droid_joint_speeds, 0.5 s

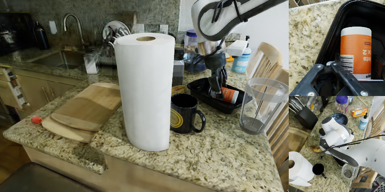R joints 7 20 -6 -102 -4 100 -16, 537 -10 31, -38 -12 -92, -30 95 0, 59. Camera 270 566 373, 68 -51 -53, -60 -80 -2

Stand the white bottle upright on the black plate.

[0.00, 0.00, 0.00, 0.00, 0.00, 0.00, 0.00, 0.33]
